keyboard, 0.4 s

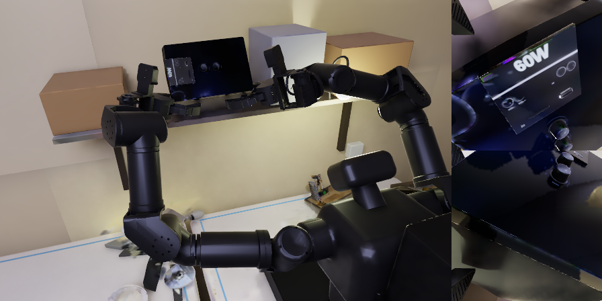R 7 341 965, -78 30 56, 55 -10 83, 108. L -136 341 938, 44 25 86, 87 12 -48, 108. Camera 1060, -2 48 87, 100 4 0

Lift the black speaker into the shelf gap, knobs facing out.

R> a3 f6 w12 i3 q1 L> f4 w13 i3
